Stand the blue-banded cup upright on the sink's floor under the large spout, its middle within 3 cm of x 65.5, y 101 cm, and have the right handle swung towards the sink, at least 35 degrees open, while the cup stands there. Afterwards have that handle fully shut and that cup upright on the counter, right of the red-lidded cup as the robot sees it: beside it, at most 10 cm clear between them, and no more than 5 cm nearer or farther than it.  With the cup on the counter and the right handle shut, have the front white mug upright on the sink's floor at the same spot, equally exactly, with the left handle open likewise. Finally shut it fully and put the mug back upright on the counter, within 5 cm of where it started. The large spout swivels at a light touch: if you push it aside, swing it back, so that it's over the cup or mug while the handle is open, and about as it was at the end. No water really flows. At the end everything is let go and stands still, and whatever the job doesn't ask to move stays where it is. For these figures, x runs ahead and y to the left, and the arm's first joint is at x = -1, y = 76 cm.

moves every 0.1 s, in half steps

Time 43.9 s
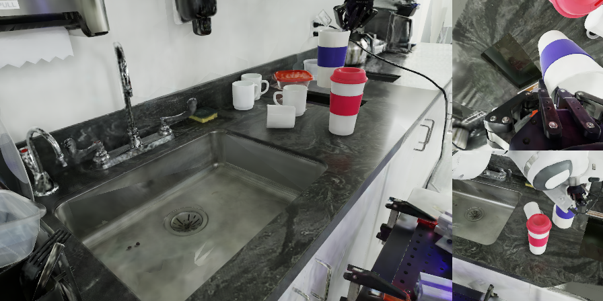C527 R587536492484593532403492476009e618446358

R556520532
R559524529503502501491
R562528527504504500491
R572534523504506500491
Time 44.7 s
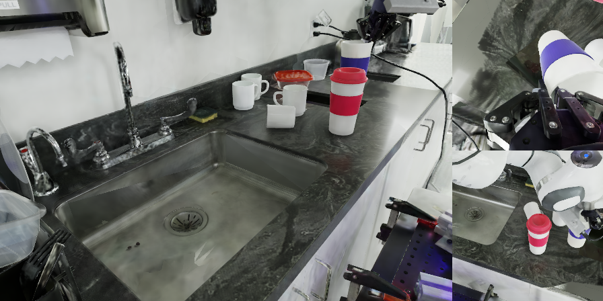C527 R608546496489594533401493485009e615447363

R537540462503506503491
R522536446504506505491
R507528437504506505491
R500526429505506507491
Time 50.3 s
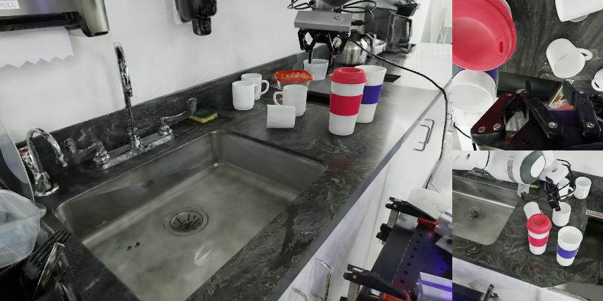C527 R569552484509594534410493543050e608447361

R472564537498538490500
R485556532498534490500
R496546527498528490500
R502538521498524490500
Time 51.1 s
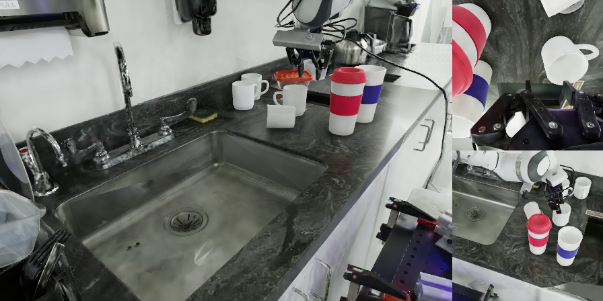C527 R564564491518594530421496561050e596453373

R507526508498516494500
R507524508498516494500
R508520503498514494500
R507514502498512494500
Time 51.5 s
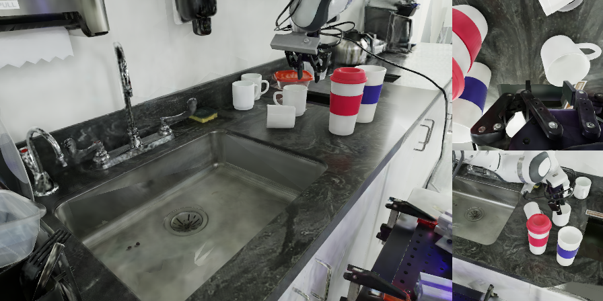C527 R564566492519593530422496563050e595454374

R508510499498510494500
R508508499499510496500
R509508496499510496500
R509508496499510496500
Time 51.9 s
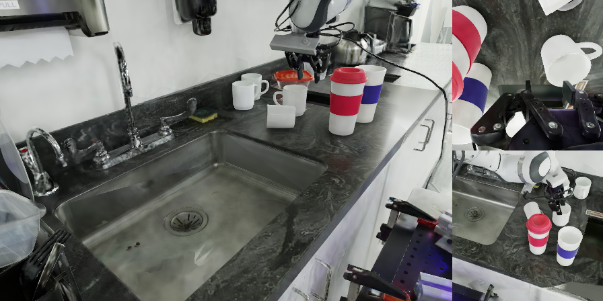C527 R564567492520593529423496564050e594455375

R508506499499506496500
R504504500
hold
hold
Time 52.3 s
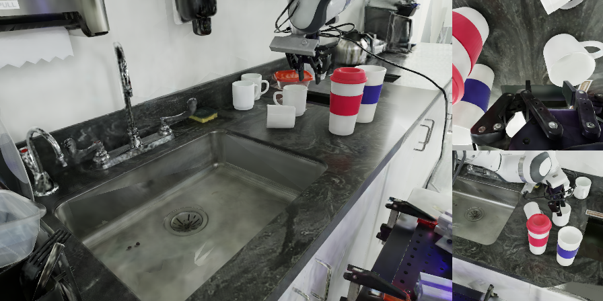C527 R565568492522593528425498566050e594455375

hold
hold
hold
R496518501
R495536504
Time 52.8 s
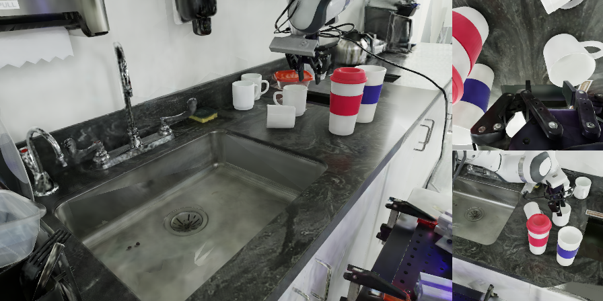C527 R565568492523593528425498566050e593456376

R493556509
R491568514
R488572520
R487568520
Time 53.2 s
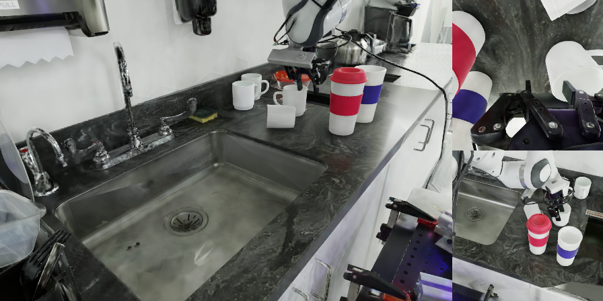C527 R565576492524593527425500566050e591458379

R488548520
R491528516
R492510514
R494500511502500506460
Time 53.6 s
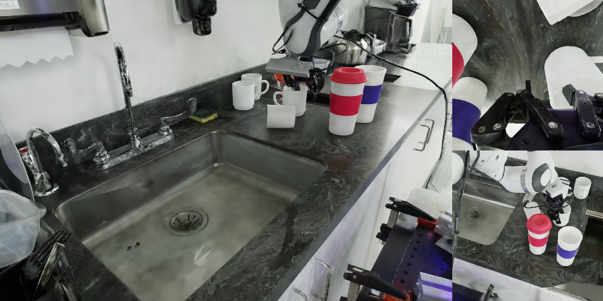C527 R564582493525593527425501566048e588461382

R495498509502500506460
R497500508502500506460
R498502505502500506463
R498504501500500504471
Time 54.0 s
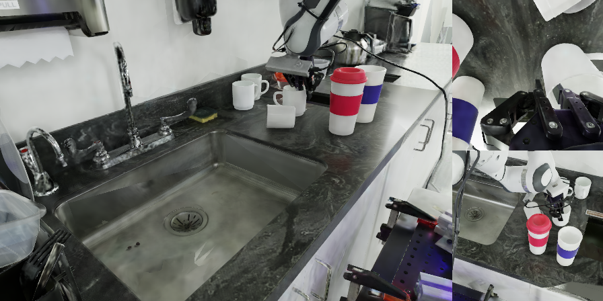C527 R563581495524593528425499566020e588461382

R499504498499500503480
R499504496498500501489
R500504496498498501492
R500504496498498501491
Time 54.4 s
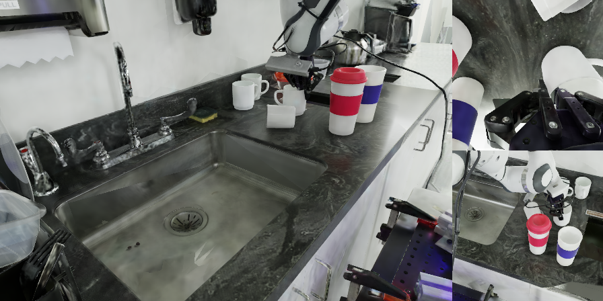C527 R563581495523593528426498567009e588461382

R500504496498498501491
R500504496
R500504496
R500504496
R500504496
R500488496
R500472496
R500456496
R500440496
R500442496
R502450493
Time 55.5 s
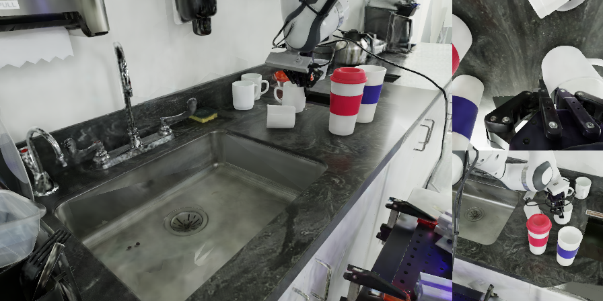C527 R563578496522593529426497567009e589460381

R503460492
R503470492
R503474492
R503474492
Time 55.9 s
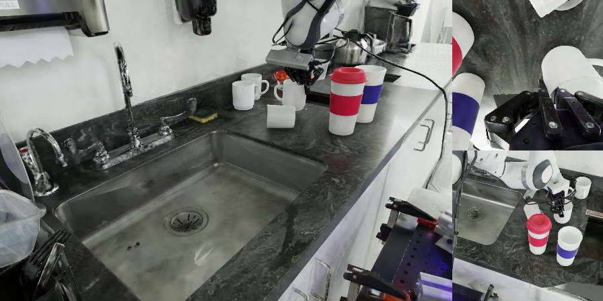C527 R563577495522593528426497567009e590459380

R502476493
R500480496
R500488496
hold
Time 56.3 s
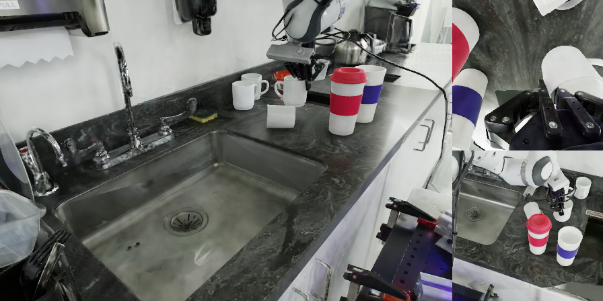C527 R563573495522594528425498566009e591458379

R499504498
R499506498
R500506500
R500506500
R500506500
R500506500
R499504503
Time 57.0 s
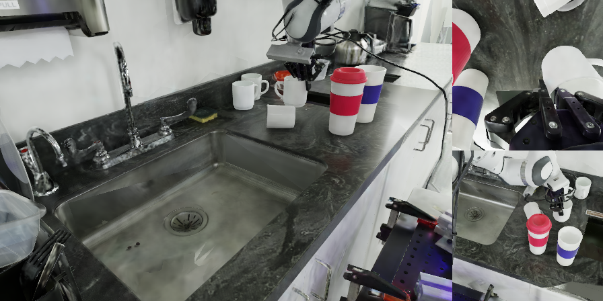C527 R563573494522594527425498566009e591458379

R499504503
R500502504
R500502504
R500500504
R500500504
R500500504
R500500504
R500500504
R498500505
R497500503
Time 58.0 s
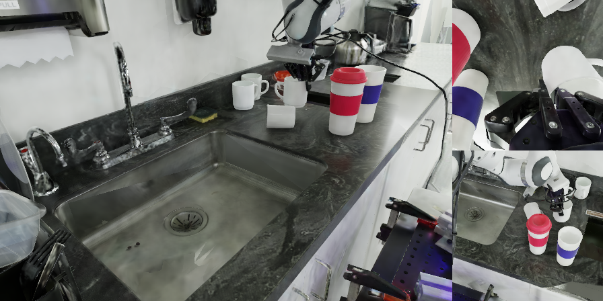C527 R563574494522594527425498566009e591458379

hold
hold
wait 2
R478478498502492499491
R452456493502482499491
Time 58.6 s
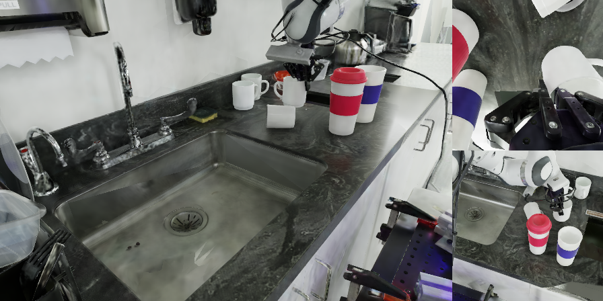C527 R562573495522593528424498565009e590458379

R421428484500468500491
R399404473499456498491
R404406458497454497491
R417416449497456497491
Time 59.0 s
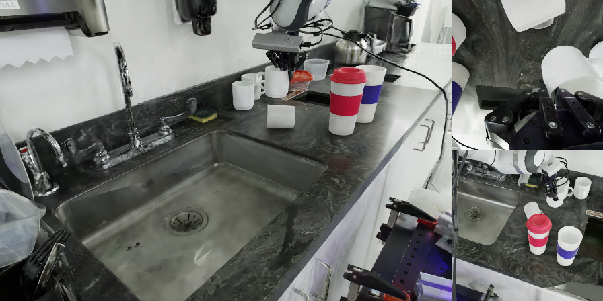C527 R548564494516593533415496552009e590457376

R433432445496460495491
R442448439496458495491
R445460431496456495491
R457472435496462495491
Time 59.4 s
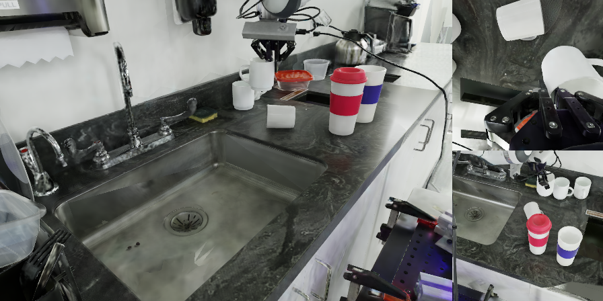C527 R534555487508593536405496532009e592454371

R457482429496460495491
R454490426497458497491
R458494431497460499491
R453504428497460499491
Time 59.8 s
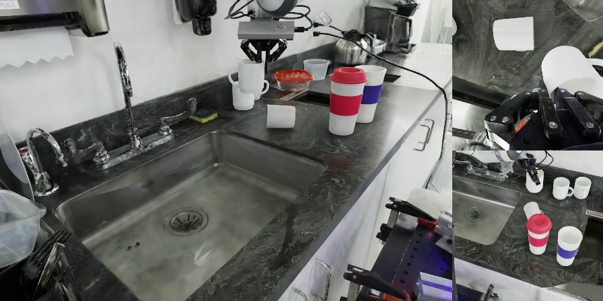C527 R525555479503593536401498514009e592453368

R450512427497460499491
R445520425498460501491
R444528423498460501491
R445534425500462500491
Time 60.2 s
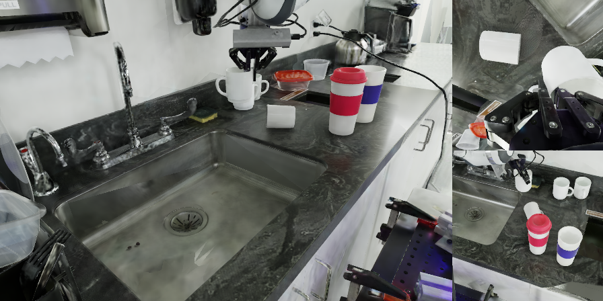C527 R515559470497593536400498496009e591452366

R447538426500464500491
R462530442500472500491
R462534446499472498491
R456538448499470498491
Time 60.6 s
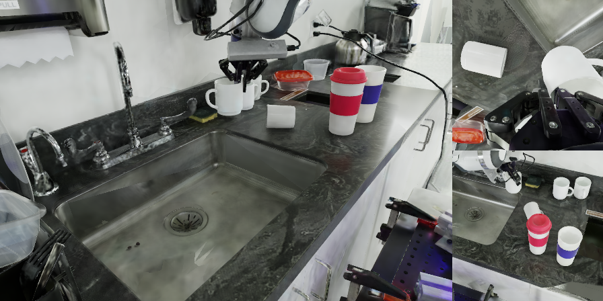C527 R508563462492593535401497485009e590453366

R448546445499468498491
R458540454500474500491
R455542451500474500491
R454542449502472499491
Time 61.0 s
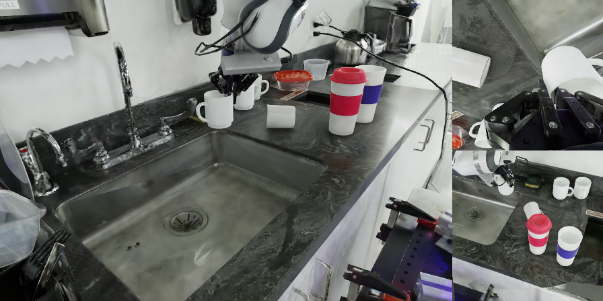C527 R499571454487593533404497472009e586454367

R448546443502468499491
R458538454501472497491
R458540452501472497491
R456540453501470497491
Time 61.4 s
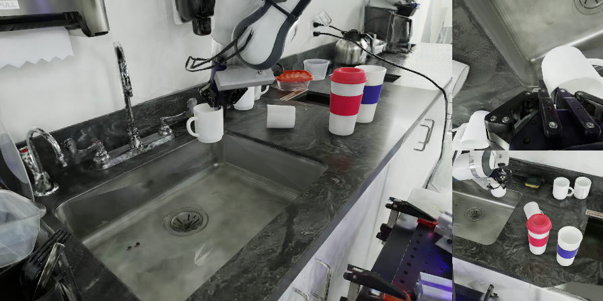C527 R492577447484594531408497460009e582457368

R447544448502468499491
R455536457502474499491
R453538456502472499491
R448540456504470499491
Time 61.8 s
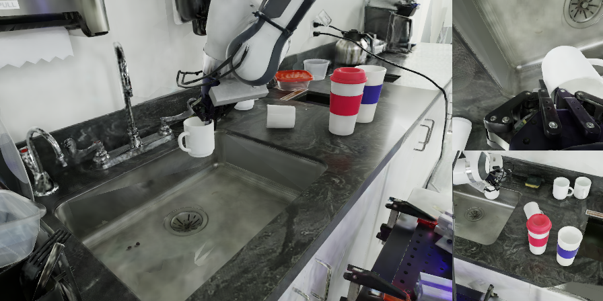C527 R486583440480594529413497451009e579459369

R440544452504468499491
R450536461504474499491
R446538461502472499491
R443540460502470499491
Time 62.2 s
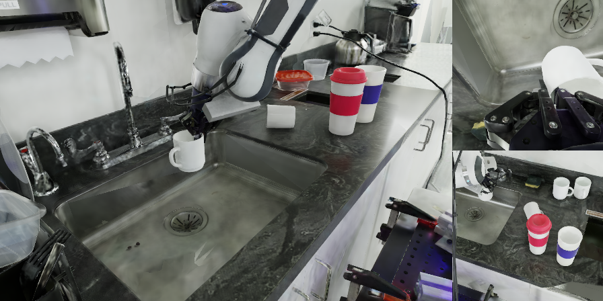C527 R478590433477594526420497440009e573463370

R437544454502468499491
R449536462502472499491
R445538459502472499491
R443540458503470501491
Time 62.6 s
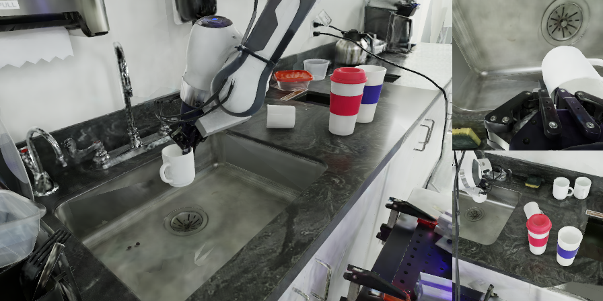C527 R471596427474594523427497432009e569466372

R436544452504468500491
R446536461503474501491
R443540460502474499491
R441542459502472499491
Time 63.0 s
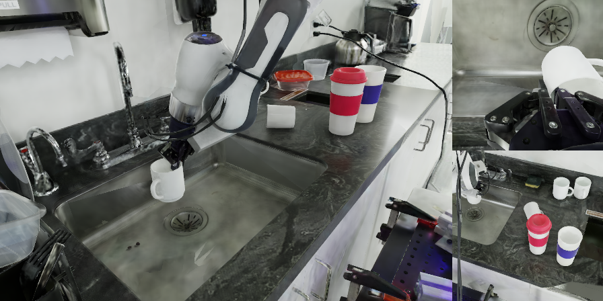C527 R464602420472594520435497424009e564471373

R442542461503472501491
R449544468503476501491
R458546476503480501491
R471532488503486501491
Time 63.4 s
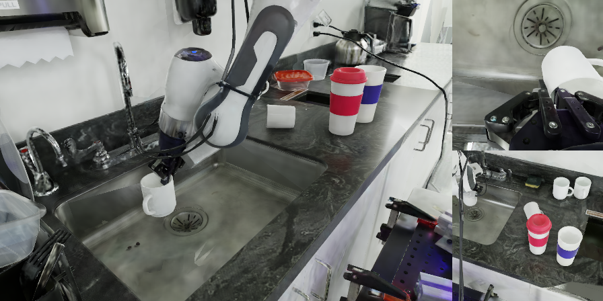C527 R457610414470594518443497418009e559478374

R478530494503488501491
R484526498503490501491
R487524499503492501491
R488516498503492501491
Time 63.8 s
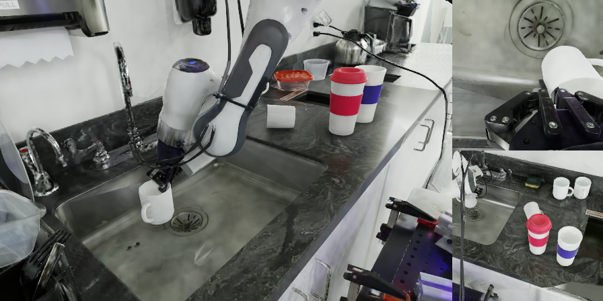C527 R455614414470594517445497416009e556481375

R491514499503494501491
R491512499503494501491
R492512501503494501491
R492514501503494501491
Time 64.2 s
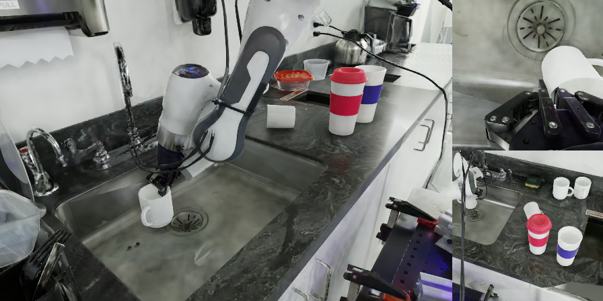C527 R455617414469594517445497416009e555483376

R494516500503494501491
R494512500503494501491
R493506498503494501491
R497506497502494499491
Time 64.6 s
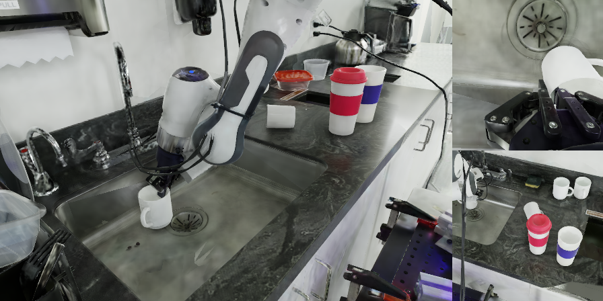C527 R454618414469593517445497416009e555484376

R499506496502494499491
R499506496502494499491
R500506496502494499491
R500506496
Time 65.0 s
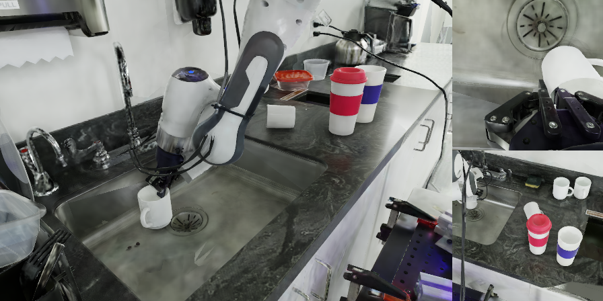C527 R454618414469593517447497415009e554485376

R501506497
R501506497
R501506497
R501506497
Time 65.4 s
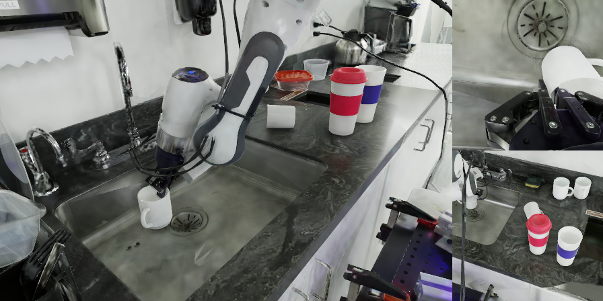C527 R453618414468593517448498415009e554485376

R501506497500500500517
R501506497500500500517
R501506497500500500517
R502500499500502500508
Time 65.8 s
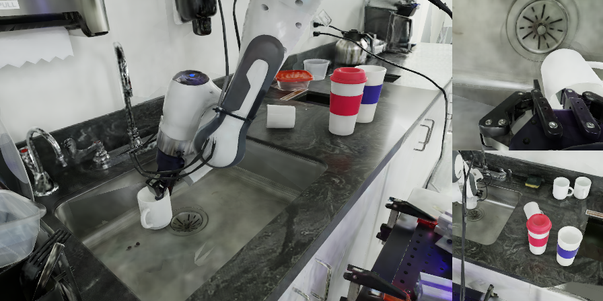C527 R454620414468593517448498415026e554485376

R499494503
R499490503
R501490502
R503492501
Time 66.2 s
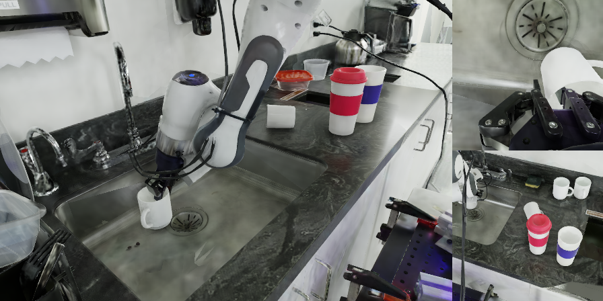C527 R453619414468593517448498415026e554486376

R504494500
R504494500
R506496500
R507466497499502498524
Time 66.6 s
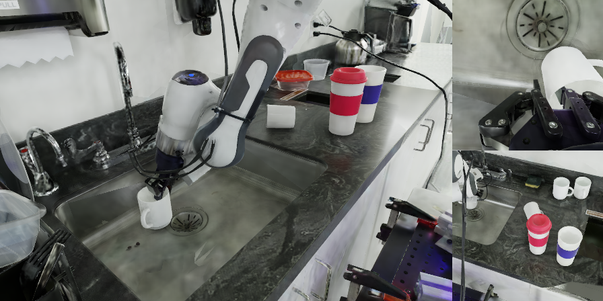C527 R453619414468593517448498415028e554485376

R511440496499502498524
R512402487496506501521
R516376476493512503513
R512386461488522509500
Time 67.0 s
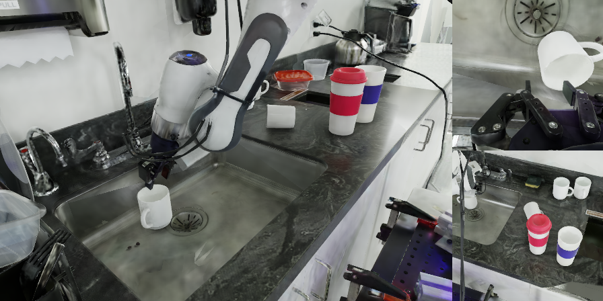C527 R451606414465592519445496417050e558479374

R506406450484532515500
R501432444481538518500
R494450442480542521500
R487454445480544525500
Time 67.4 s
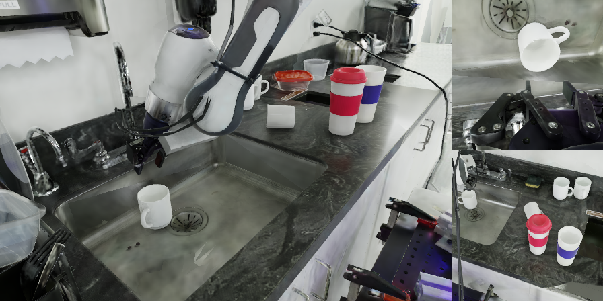C527 R448594407460590519432484429050e562471368

R485454450481544527500
R482452455482544526500
R480452461482544526500
R475450465482544526500
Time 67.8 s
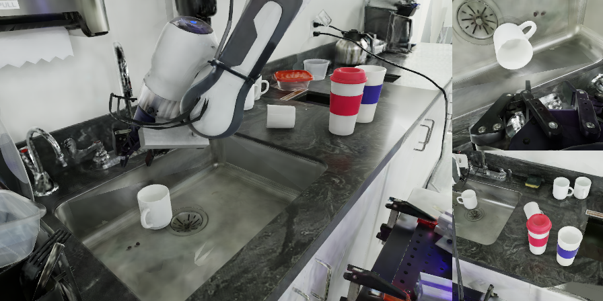C527 R443586401452585521421468447050e561469360

R472452468482544526500
R468454474482544526500
R465456477482544526500
R459456484483544528500
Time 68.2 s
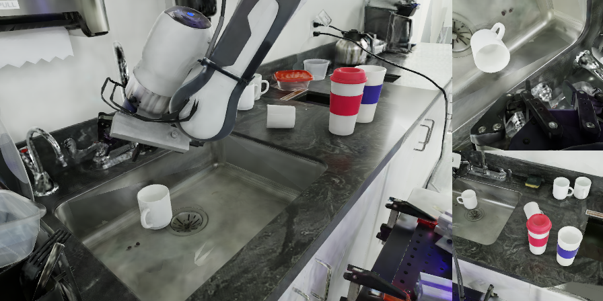C527 R437578397445580526417453469050e560468351

R453458489483544528500
R442460495483544528500
R434464500485542527500
R427468505485542527500
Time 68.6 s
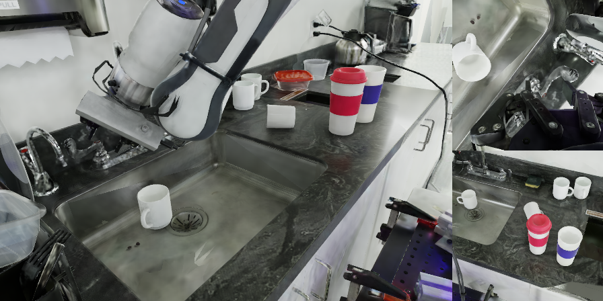C527 R431569396441574532420440493050e558468342

R422472509487542527500
R422486514488540524500
R422500515489536521500
R430528519494524513500
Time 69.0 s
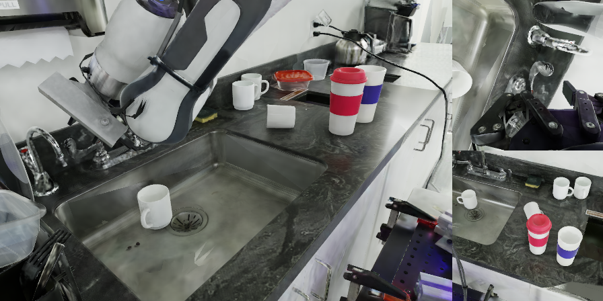C527 R421562396438569538430430512050e554474335

R442546523498514505500
R454556525498508501500
R466550524
R472546522
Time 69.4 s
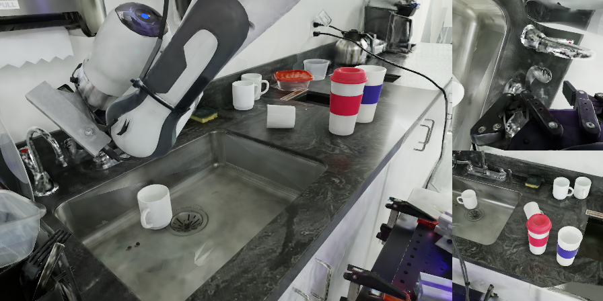C527 R416566399438567541432428515050e549480333

R474542517
R477542511
R478542511
R478544511
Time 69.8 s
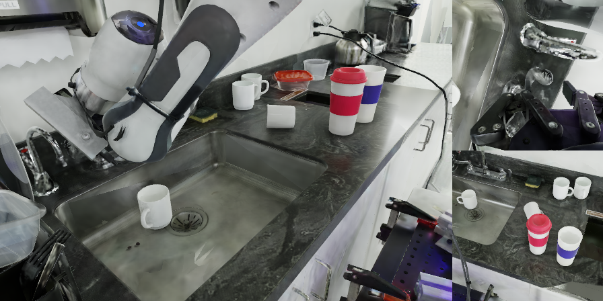C527 R414568400438567541432428515050e547483334

R480544510
R480542510
R483538507
R487534505
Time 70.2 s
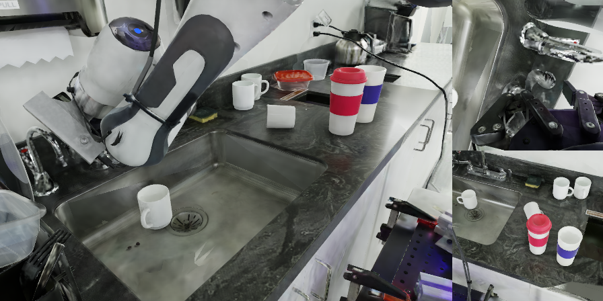C527 R413570401438567541432428515050e546485335

R491530504
R493528503
R493528503
R493524505
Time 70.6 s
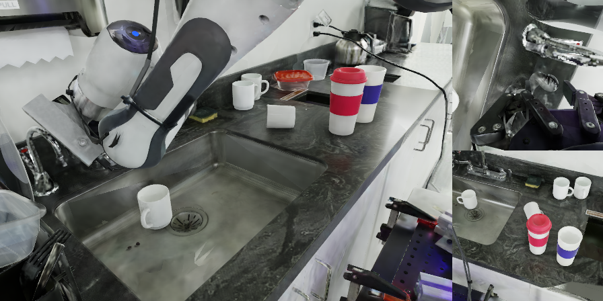C527 R412572401439568541432428517050e545486336

R495516504
R497508503
hold
hold
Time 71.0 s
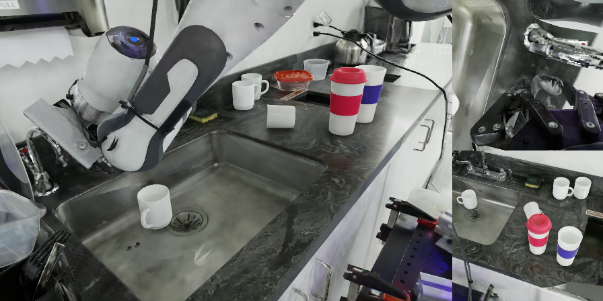C527 R411574402439568540432429518050e544488337

R501496497
R503498497
R504498499
R504500499
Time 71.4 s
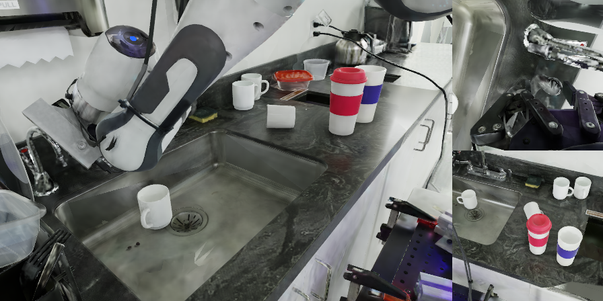C527 R411574402439568540432429517050e544488337

R504500499
R504500499
R504500499
R504500499
R504500499
R504500499
R504500499
R504500499
R504500499
R504500499
R504498499
R504498499
R504498499
R514498497509496496492
R523498498519492493492
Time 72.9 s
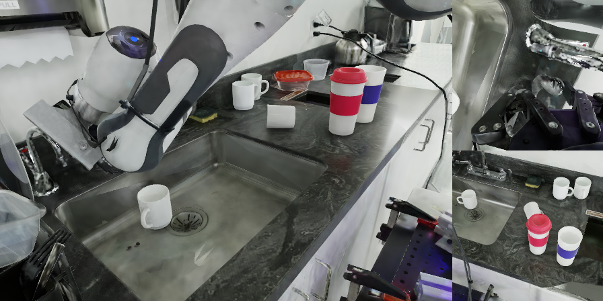C527 R412575401439568541431430515045e544487336

R535496497530488488494
R544496498539484485500
R546498501543482483500
R545500504543480483500
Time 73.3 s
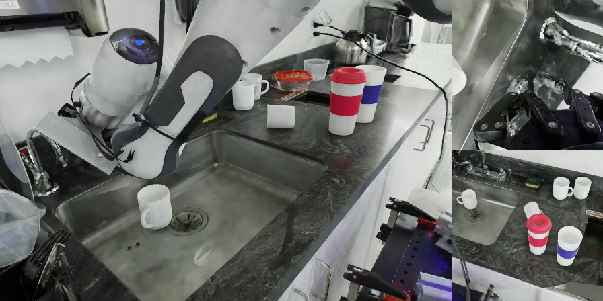C527 R418574401442567546425434502042e546486329

R539502511543480483500
R536502516543480483500
R531502518541482484500
R524502516537484485500
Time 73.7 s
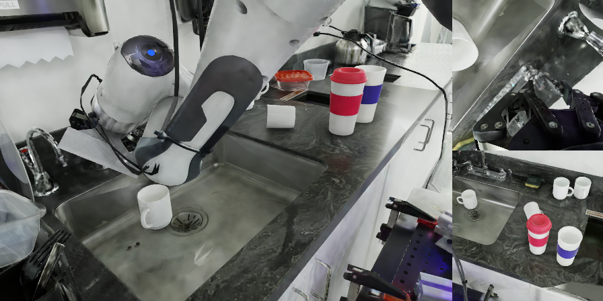C527 R425574402445564554419443485042e548487321

R517502515534486487500
R510500513530486488500
R504498511526486490500
R503496512524486490500
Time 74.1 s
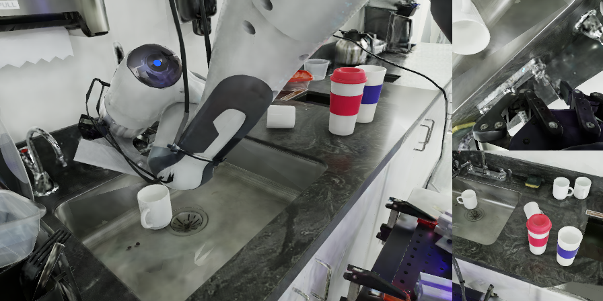C527 R430575404448562559416453475042e548489316

R501494513524488490500
R497494510523488493500
R493494505518490497500
R487494501513492499500
